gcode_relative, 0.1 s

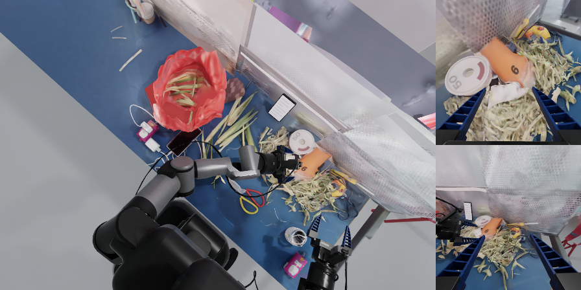R 432 -320 223, 92 26 -28, 27 -96 -2, 102. L 537 -92 62, 51 -58 -64, -76 -65 0, 102. Camera 261 118 1230, 11 8 -99, 65 -76 1

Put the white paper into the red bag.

T2 G91 G1 X0.1 Y-1.2 Z-1.6
